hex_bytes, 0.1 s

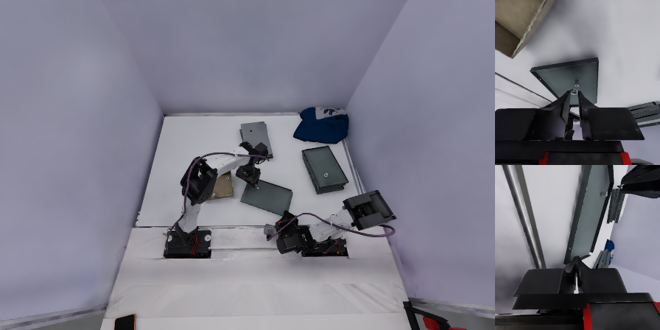R 181 948 278, -38 52 76, -5 -84 55, 0. L 32 904 414, -2 100 -3, 49 4 87, 18. Camera 969, 0 87 50, 100 0 0

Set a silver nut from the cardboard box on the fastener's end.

800800800800800800FFF7FB805809800800800FFF
